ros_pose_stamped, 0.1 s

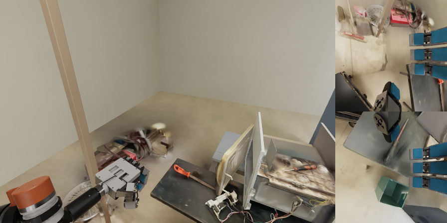R 310 -697 74, 3 7 -100, -78 62 2, 38, tips -99 -63 138, -102 -115 137, -75 -131 134, -48 -145 130. L 534 129 113, 5 9 -99, 100 -2 5, 41, tips -100 64 136, -102 120 137, -74 133 135, -44 142 127. Base. Camera 117 0 675, 90 1 -43, 1 -100 1
right_pose: {position: {x: 0.3101, y: -0.6969, z: 0.0742}, orientation: {x: -0.435, y: 0.900, z: 0.023, w: 0.028}}
right_gripper: {position: 0.0384}
right_thumb: {thumb_x: -0.0987, thumb_y: -0.0630, thumb_z: 0.1375}
right_index: {index_x: -0.1016, index_y: -0.1147, index_z: 0.1371}
right_middle: {middle_x: -0.0753, middle_y: -0.1308, middle_z: 0.1338}
right_ring: {ring_x: -0.0480, ring_y: -0.1448, ring_z: 0.1295}
left_pose: {position: {x: 0.5340, y: 0.1294, z: 0.1134}, orientation: {x: -0.714, y: -0.699, z: -0.050, w: 0.014}}
left_gripper: {position: 0.0409}
left_thumb: {thumb_x: -0.1004, thumb_y: 0.0643, thumb_z: 0.1364}
left_index: {index_x: -0.1019, index_y: 0.1197, index_z: 0.1372}
left_middle: {middle_x: -0.0739, middle_y: 0.1333, middle_z: 0.1348}
left_ring: {ring_x: -0.0436, ring_y: 0.1418, ring_z: 0.1271}
base: {forward: 0.0000, left: 0.0000, turn_left: 0.000}

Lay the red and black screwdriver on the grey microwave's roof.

right_pose: {position: {x: 0.3092, y: -0.6968, z: 0.0703}, orientation: {x: -0.433, y: 0.901, z: 0.023, w: 0.028}}
right_gripper: {position: 0.0398}
right_thumb: {thumb_x: -0.0990, thumb_y: -0.0635, thumb_z: 0.1373}
right_index: {index_x: -0.1012, index_y: -0.1141, index_z: 0.1368}
right_middle: {middle_x: -0.0750, middle_y: -0.1303, middle_z: 0.1336}
right_ring: {ring_x: -0.0477, ring_y: -0.1444, ring_z: 0.1293}
left_pose: {position: {x: 0.5339, y: 0.1293, z: 0.1134}, orientation: {x: -0.713, y: -0.699, z: -0.050, w: 0.014}}
left_thumb: {thumb_x: -0.0999, thumb_y: 0.0647, thumb_z: 0.1362}
left_index: {index_x: -0.1018, index_y: 0.1196, index_z: 0.1372}
left_middle: {middle_x: -0.0735, middle_y: 0.1325, middle_z: 0.1345}
left_ring: {ring_x: -0.0433, ring_y: 0.1413, ring_z: 0.1267}
base: {forward: 0.0001, left: 0.0000, turn_left: 0.000}
